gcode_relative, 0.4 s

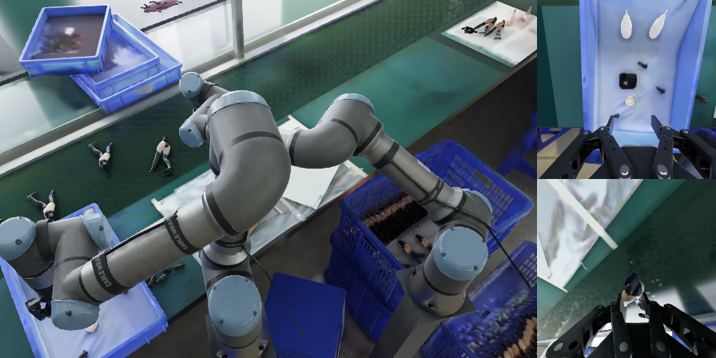R 788 205 79, 43 -25 -87, 27 95 -14, 42. L 124 657 141, 0 0 -100, 45 -89 0, 74. Camera -396 299 1096, 64 -16 -76, -24 -97 0

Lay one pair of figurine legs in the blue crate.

T1 G91 G1 X19.2 Y-119.4 Z10.1 A8.7 B1.4 C-21.2 S2.4
T2 G91 G1 X0.0 Y0.0 Z0.0 A0.0 B0.0 C0.0 S73.9
